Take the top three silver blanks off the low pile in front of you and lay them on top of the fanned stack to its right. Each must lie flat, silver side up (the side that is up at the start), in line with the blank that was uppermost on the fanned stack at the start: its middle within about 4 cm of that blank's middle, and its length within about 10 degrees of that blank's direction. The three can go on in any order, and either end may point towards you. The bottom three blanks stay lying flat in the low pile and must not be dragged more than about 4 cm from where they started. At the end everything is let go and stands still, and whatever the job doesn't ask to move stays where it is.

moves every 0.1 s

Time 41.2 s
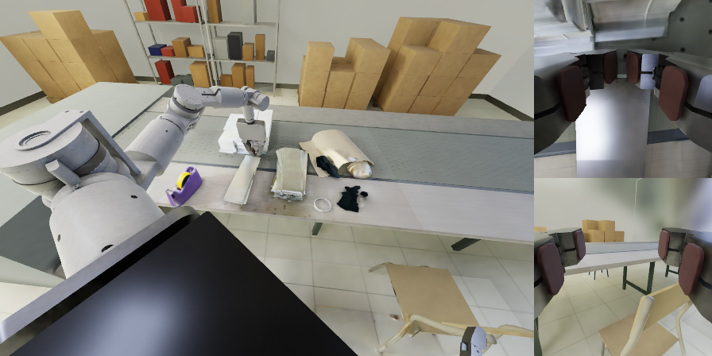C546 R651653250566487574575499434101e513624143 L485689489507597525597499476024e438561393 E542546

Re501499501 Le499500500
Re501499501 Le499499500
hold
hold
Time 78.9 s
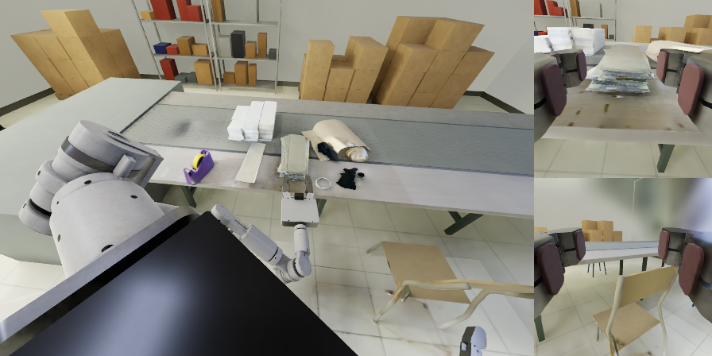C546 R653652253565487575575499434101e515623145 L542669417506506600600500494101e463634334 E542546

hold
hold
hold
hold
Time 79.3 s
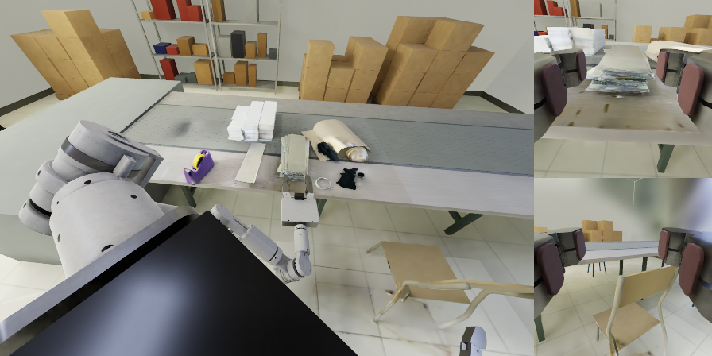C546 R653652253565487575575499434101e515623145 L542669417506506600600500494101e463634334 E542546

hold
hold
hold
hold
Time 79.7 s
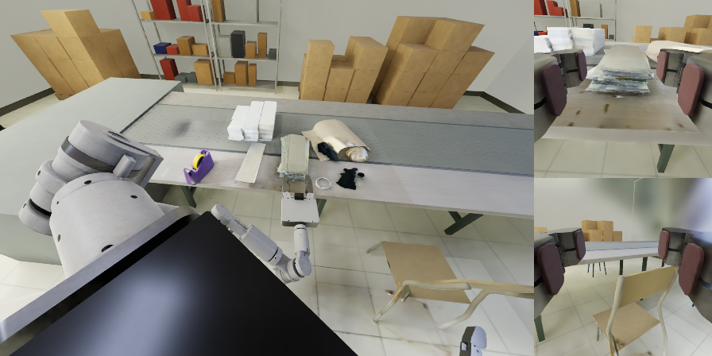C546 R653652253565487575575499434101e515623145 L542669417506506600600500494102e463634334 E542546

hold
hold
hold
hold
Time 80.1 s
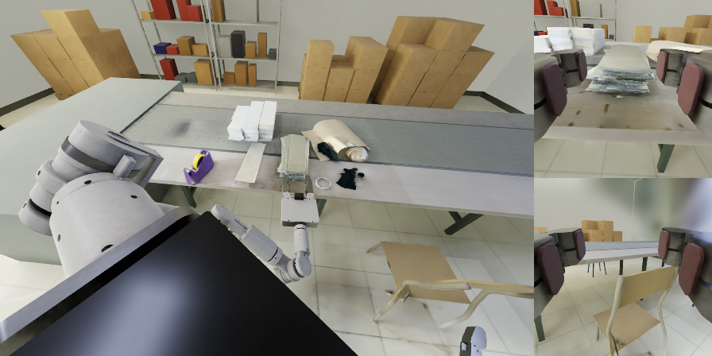C546 R653652253565487575575499434101e515623145 L542669417506506600600500494102e463634334 E542546

hold
hold
hold
hold
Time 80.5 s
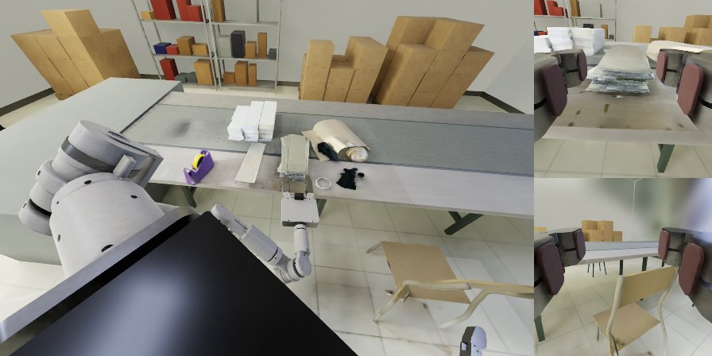C546 R653652253565487575575499434101e515623145 L542669417506506600600500494102e463634334 E542546

hold
hold
hold
hold
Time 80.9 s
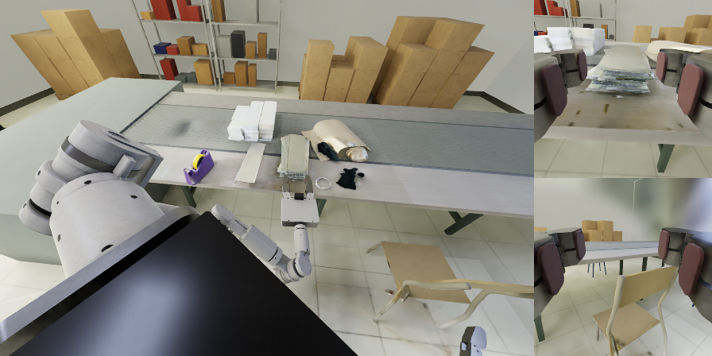C546 R653652253565487575575499434101e515623145 L542669417506506600600500494102e463634334 E542546

hold
hold
hold
hold
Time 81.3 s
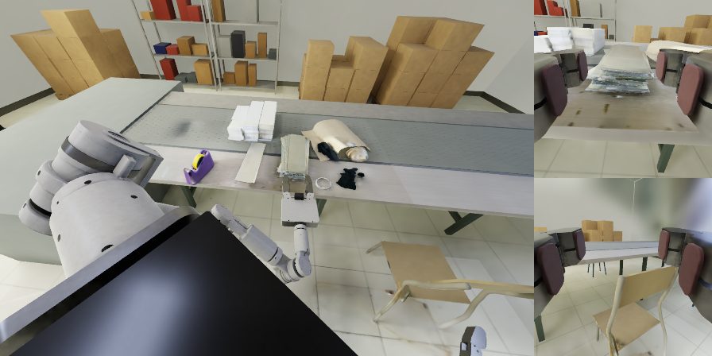C546 R653652253565487575575499434101e515623145 L542669417506506600600500494101e463634334 E542546

hold
hold
hold
hold
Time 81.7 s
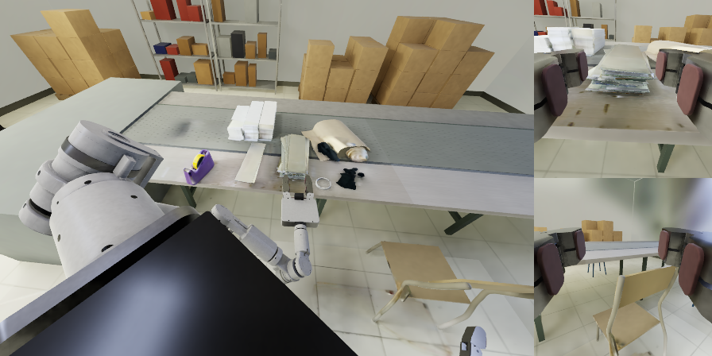C546 R653652253565487575575499434101e515623145 L542669417506506600600500494101e463634334 E542546

hold
hold
hold
hold
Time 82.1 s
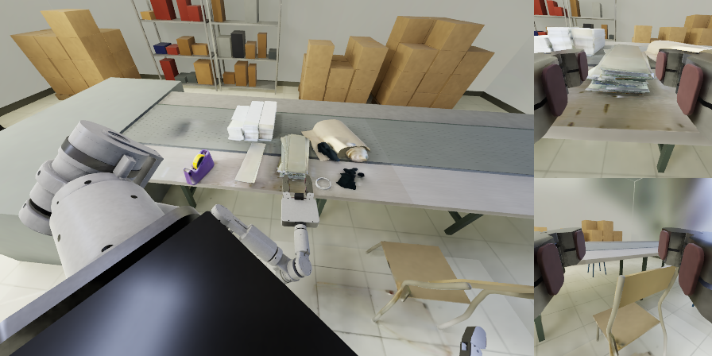C546 R653652253565487575575499434101e515623145 L542669417506506600600500494100e463634334 E542546

hold
hold
hold
hold
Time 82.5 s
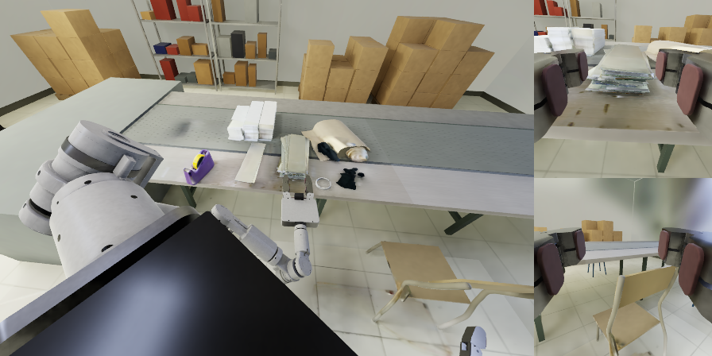C546 R653652253565487575575499434101e515623145 L542669417506506600600500494100e463634334 E542546

hold
hold
hold
hold
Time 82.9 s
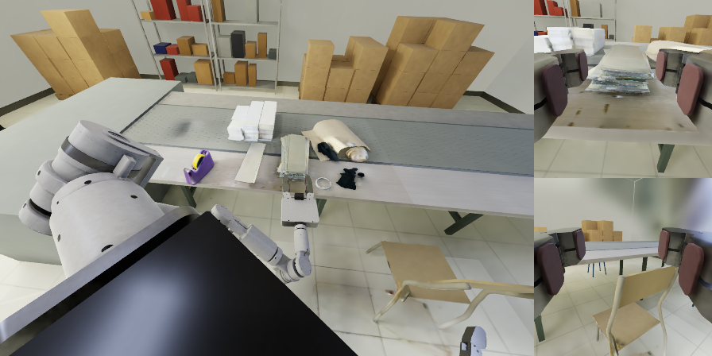C546 R653652253565487575575499434101e515623145 L542669417506506600600500494100e463634334 E542546

hold
hold
hold
hold
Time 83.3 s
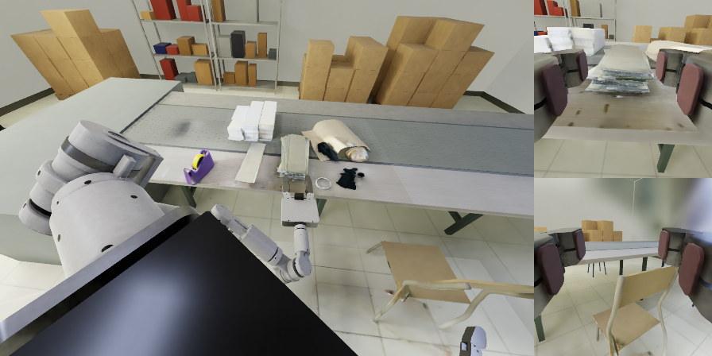C546 R653652253565487575575499434101e515623145 L542669417506506600600500494100e463634334 E542546

hold
hold
hold
hold
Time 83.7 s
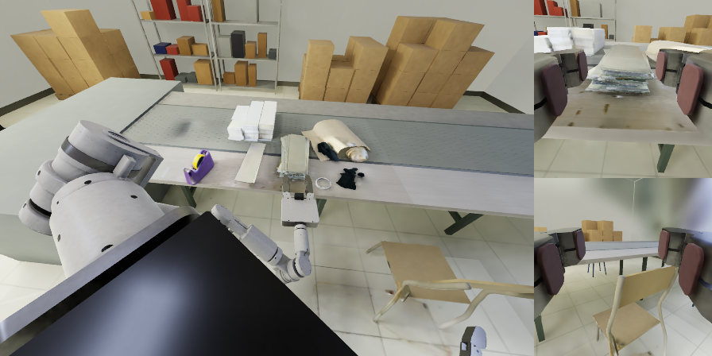C546 R653652253565487575575499434101e515623145 L542669417506506600600500494100e463634334 E542546

hold
hold
hold
hold
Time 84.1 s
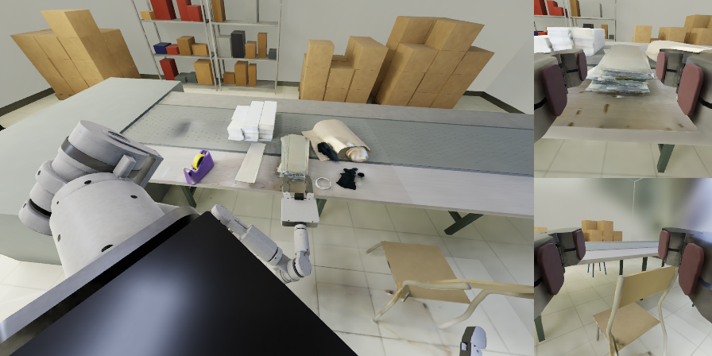C546 R653652253565487575575499434101e515623145 L542669417506506600600500494100e463634334 E542546

hold
hold
hold
hold
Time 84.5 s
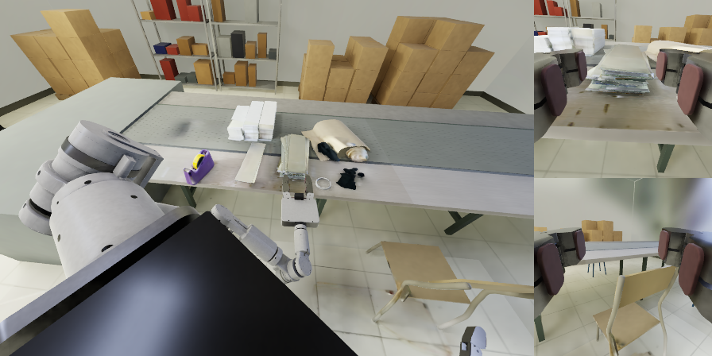C546 R653652253565487575575499434101e515623145 L542669417506506600600500494101e463634334 E542546

hold
hold
hold
hold
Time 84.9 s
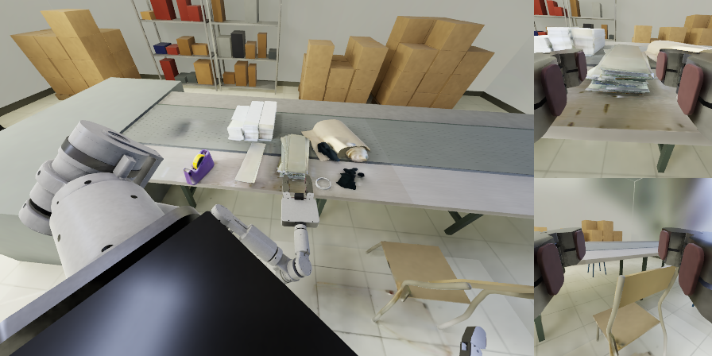C546 R653652253565487575575499434101e515623145 L542669417506506600600500494101e463634334 E542546

hold
hold
hold
hold
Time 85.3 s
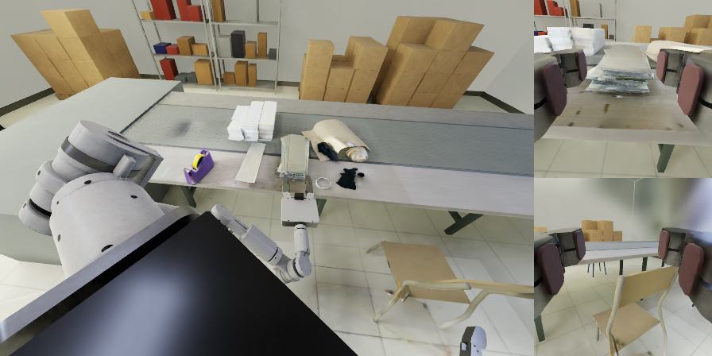C546 R653652253565487575575499434101e515623145 L542669417506506600600500494101e463634334 E542546

hold
hold
hold
hold
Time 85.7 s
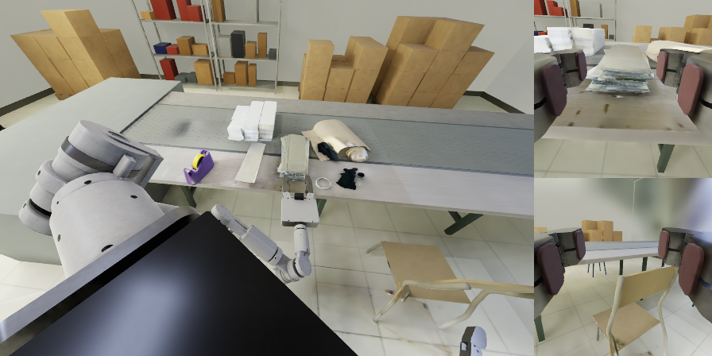C546 R653652253565487575575499434101e515623145 L542669417506506600600500494101e463634334 E542546

hold
hold
hold
hold
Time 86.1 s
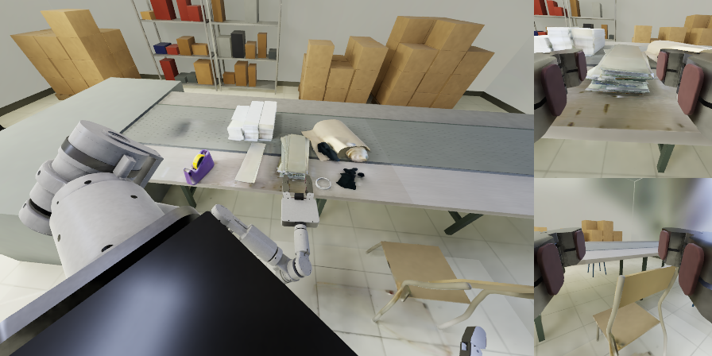C546 R653652253565487575575499434101e515623145 L542669417506506600600500494101e463634334 E542546

hold
hold
hold
hold
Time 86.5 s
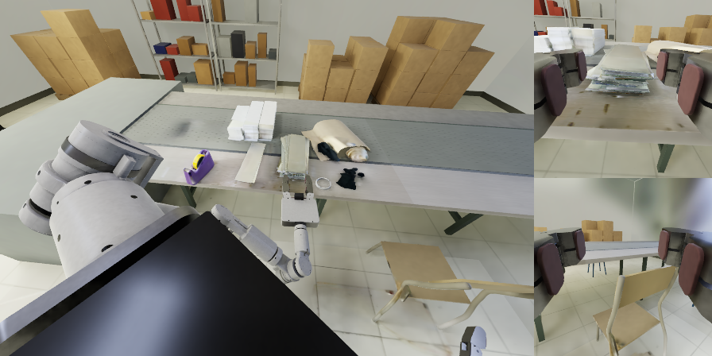C546 R653652253565487575575499434101e515623145 L542669417506506600600500494101e463634334 E542546

hold
hold
hold
hold
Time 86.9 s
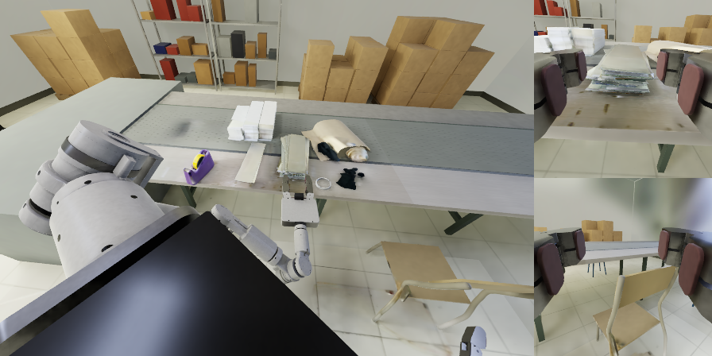C546 R653652253565487575575499434101e515623145 L542669417506506600600500494102e463634334 E542546

hold
hold
hold
hold
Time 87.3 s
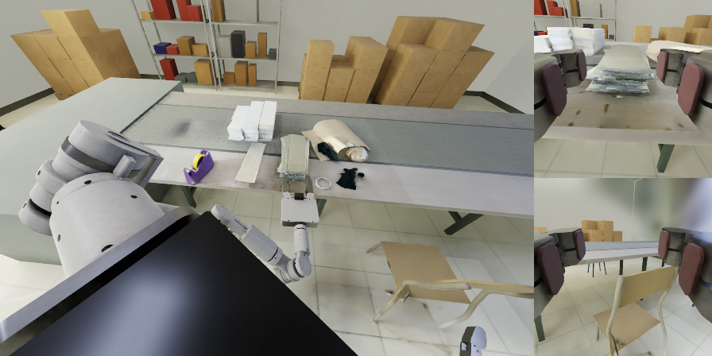C546 R653652253565487575575499434101e515623145 L542669417506506600600500494102e463634334 E542546

hold
hold
hold
hold
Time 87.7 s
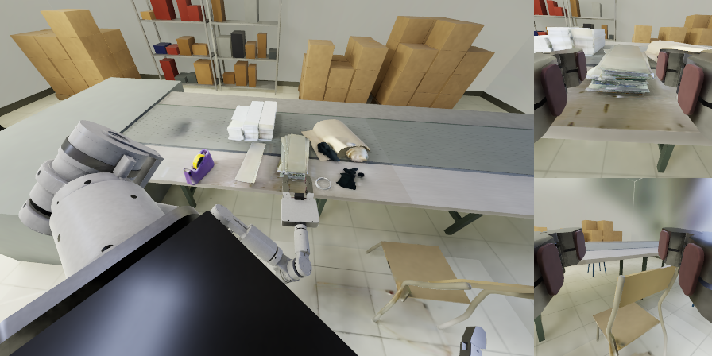C546 R653652253565487575575499434101e515623145 L542669417506506600600500494102e463634334 E542546

hold
hold
hold
hold
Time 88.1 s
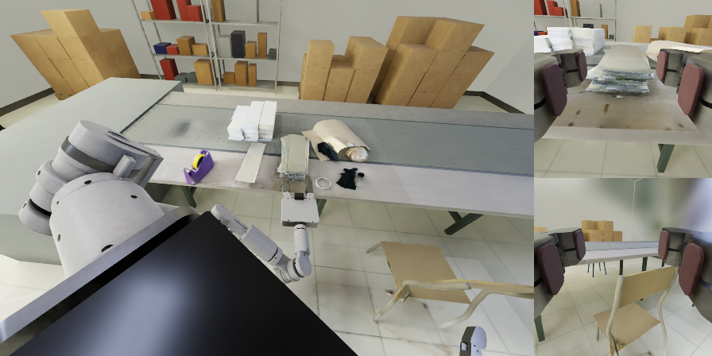C546 R653652253565487575575499434101e515623145 L542669417506506600600500494102e463634334 E542546

hold
hold
hold
hold
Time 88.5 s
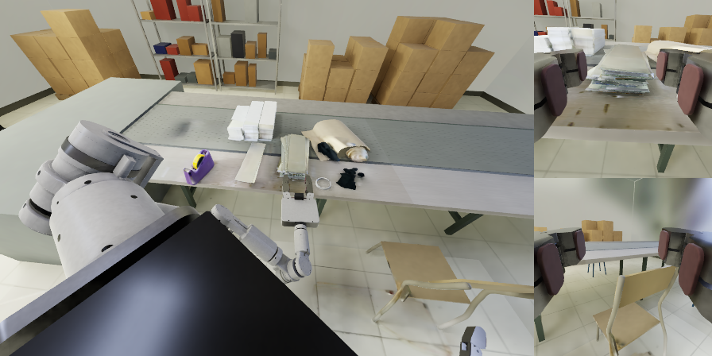C546 R653652253565487575575499434101e515623145 L542669417506506600600500494102e463634334 E542546

hold
hold
hold
hold
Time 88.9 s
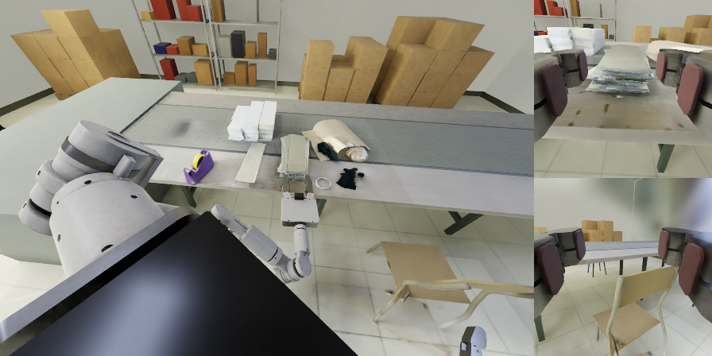C546 R653652253565487575575499434101e515623145 L542669417506506600600500494101e463634334 E542546

hold
hold
hold
hold
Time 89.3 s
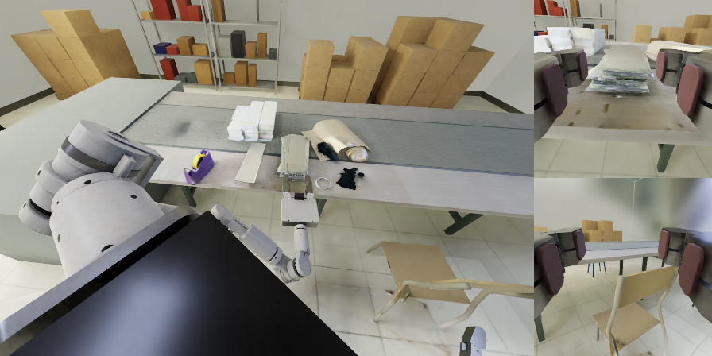C546 R653652253565487575575499434101e515623145 L542669417506506600600500494101e463634334 E542546

hold
hold
hold
hold
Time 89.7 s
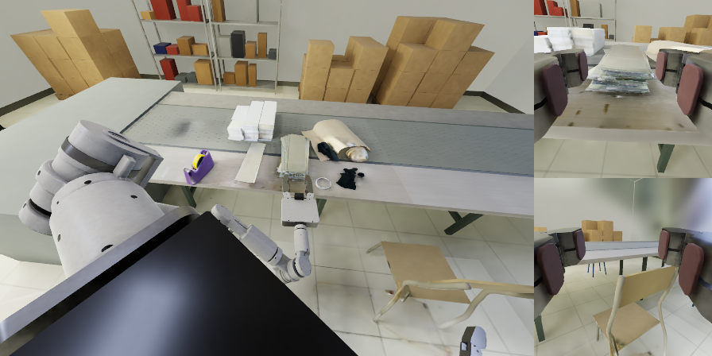C546 R653652253565487575575499434101e515623145 L542669417506506600600500494101e463634334 E542546

hold
hold
hold
hold
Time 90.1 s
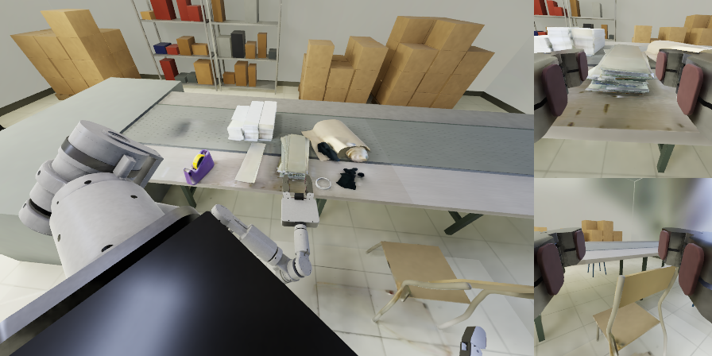C546 R653652253565487575575499434101e515623145 L542669417506506600600500494100e463634334 E542546

hold
hold
hold
hold
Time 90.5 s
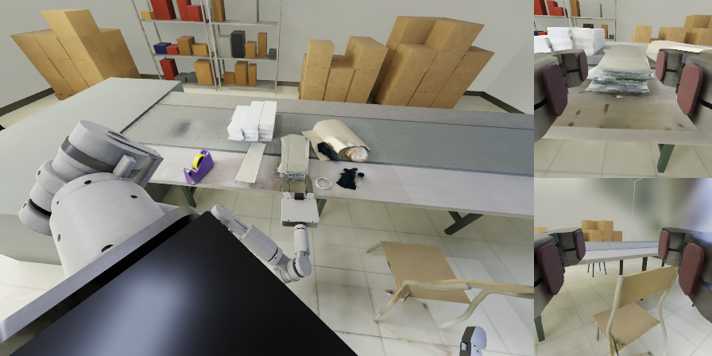C546 R653652253565487575575499434101e515623145 L542669417506506600600500494100e463634334 E542546

hold
hold
hold
hold
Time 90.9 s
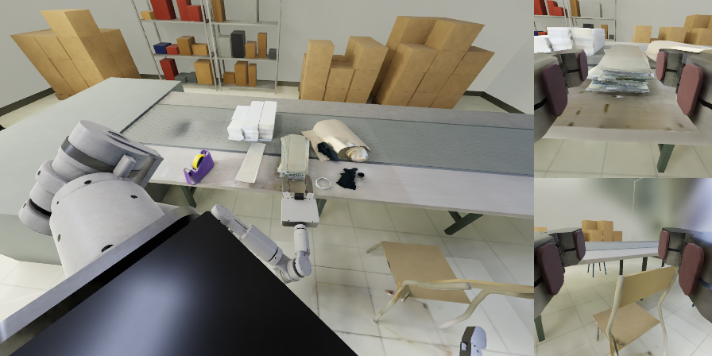C546 R653652253565487575575499434101e515623145 L542669417506506600600500494100e463634334 E542546

hold
hold
hold
hold
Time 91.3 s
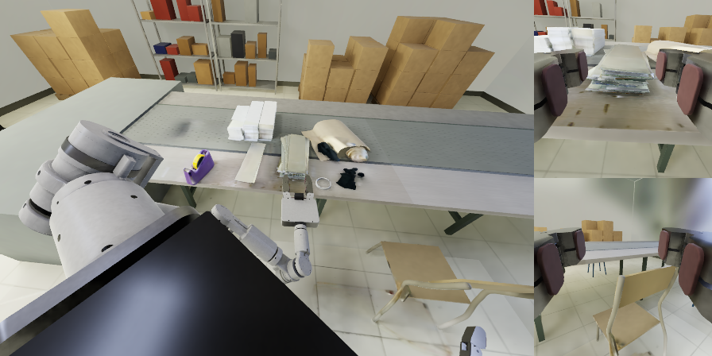C546 R653652253565487575575499434101e515623145 L542669417506506600600500494100e463634334 E542546

hold
hold
hold
hold
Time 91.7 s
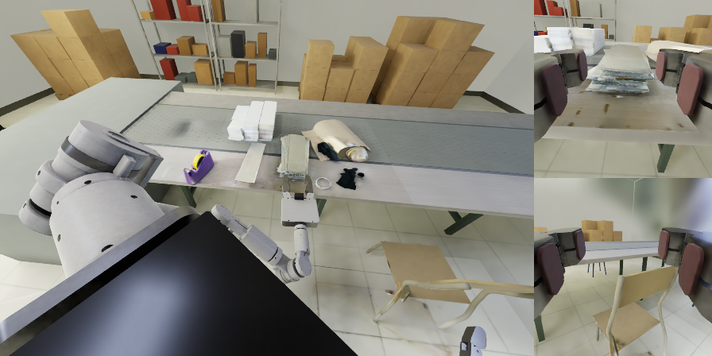C546 R653652253565487575575499434101e515623145 L542669417506506600600500494100e463634334 E542546

hold
hold
hold
hold
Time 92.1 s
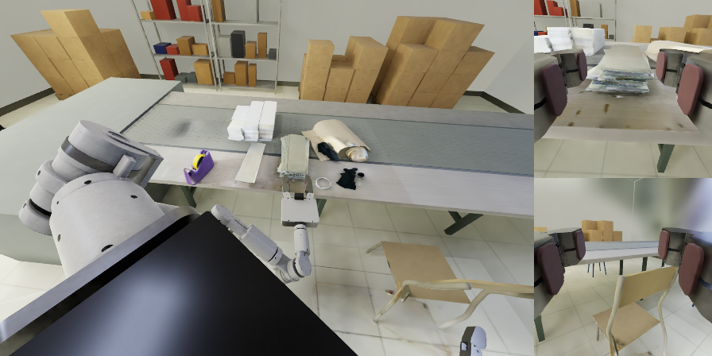C546 R653652253565487575575499434101e515623145 L542669417506506600600500494100e463634334 E542546

hold
hold
hold
hold
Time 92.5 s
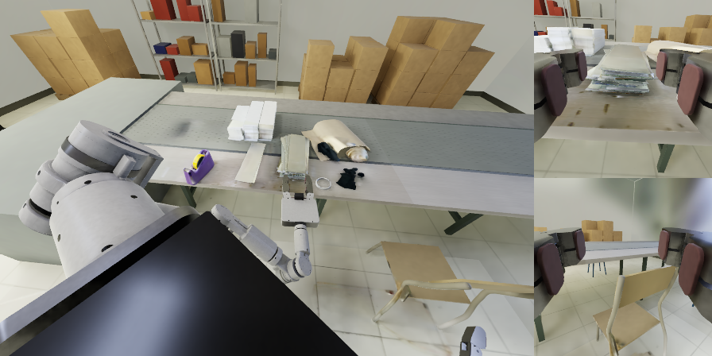C546 R653652253565487575575499434101e515623145 L542669417506506600600500494101e463634334 E542546

hold
hold
hold
hold
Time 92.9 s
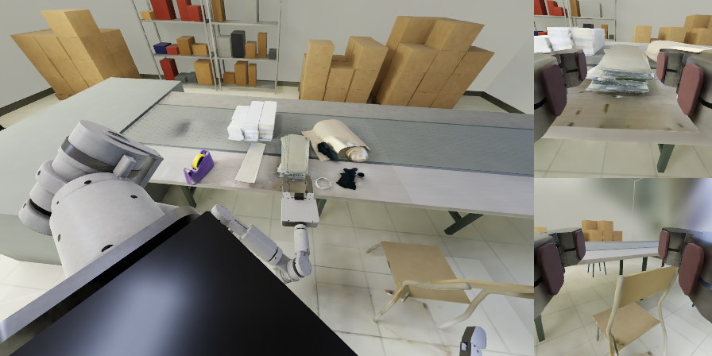C546 R653652253565487575575499434101e515623145 L542669417506506600600500494101e463634334 E542546

hold
hold
hold
hold
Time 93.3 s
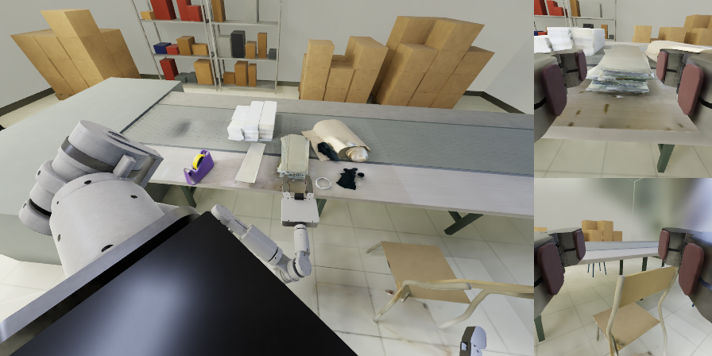C546 R653652253565487575575499434101e515623145 L542669417506506600600500494101e463634334 E542546

hold
hold
hold
hold
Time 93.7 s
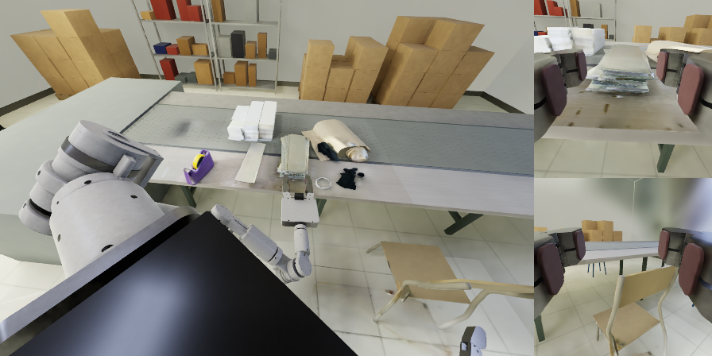C546 R653652253565487575575499434101e515623145 L542669417506506600600500494102e463634334 E542546

hold
hold
hold
hold
